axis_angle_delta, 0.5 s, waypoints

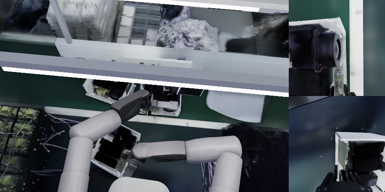R 266 84 130, 8 22 -97, 32 92 23, 19. L 576 2 58, 27 -12 -95, -96 -2 -27, 25. Camera 44 12 1291, 44 2 -90, 9 -100 2

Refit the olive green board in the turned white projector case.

right position: 0.3 0.7 -1.6; rotation: -0.12 -0.95 0.29 0.2; gripper: 1.8
left position: -0.1 -0.1 0.0; rotation: -0.21 -0.91 0.36 0.1; gripper: 4.0
